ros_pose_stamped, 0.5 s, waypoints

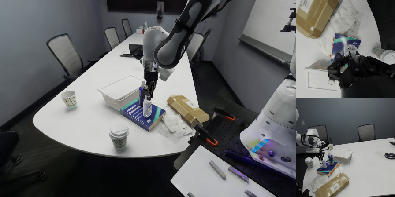R 506 93 186, 0 1 -100, -36 93 1, 25. Camera 90 546 607, 56 -59 -57, -71 -71 4
pose: {position: {x: 0.5060, y: 0.0932, z: 0.1856}, orientation: {x: 0.181, y: -0.984, z: -0.004, w: 0.001}}
gripper: {position: 0.0247}

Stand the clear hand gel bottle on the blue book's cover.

pose: {position: {x: 0.5031, y: 0.0925, z: 0.1743}, orientation: {x: 0.176, y: -0.984, z: 0.000, w: 0.001}}
gripper: {position: 0.0000}
